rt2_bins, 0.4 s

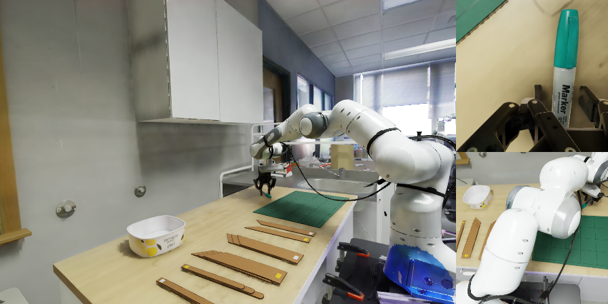R 665 -381 11, 0 1 -100, 66 75 0, 42. Camera 49 797 362, 60 -80 -7, -80 -60 -4

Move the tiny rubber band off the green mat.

0 128 128 130 128 128 128 127
